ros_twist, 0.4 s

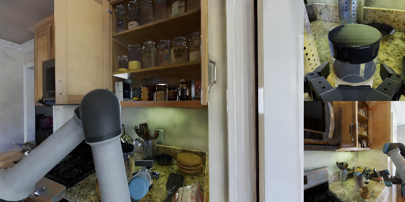R 615 -168 88, 87 32 -37, 34 -94 0, 82. Camera -29 -500 518, 91 42 0, 42 -91 -1

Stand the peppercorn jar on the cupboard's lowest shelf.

twist: {linear: {x: 0.000, y: 0.000, z: -0.009}, angular: {x: 0.00, y: 0.00, z: 0.00}}
gripper: {position: 0.082}
